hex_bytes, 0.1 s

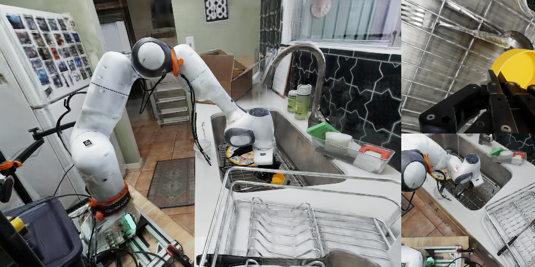R 228 595 673, 16 98 8, 88 -18 43, 4. Camera 697, -5 44 90, 99 12 0

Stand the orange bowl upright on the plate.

9478A38147FE81F759FFA
